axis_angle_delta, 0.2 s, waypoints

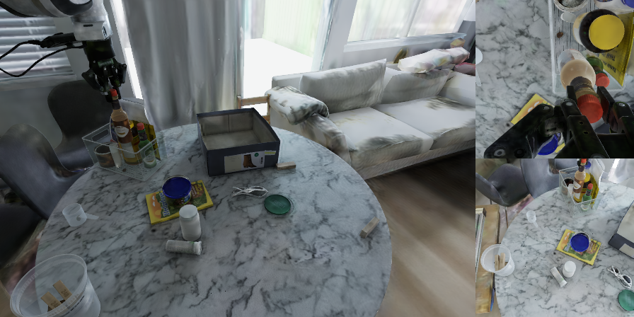R 599 215 292, -1 0 -100, 99 16 -1, 28. Camera 237 -516 577, 66 47 -58, 58 -81 0

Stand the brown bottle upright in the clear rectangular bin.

position: 0.4 0.2 -6.7; rotation: 0.51 -0.85 -0.09 0.5; gripper: 0.0
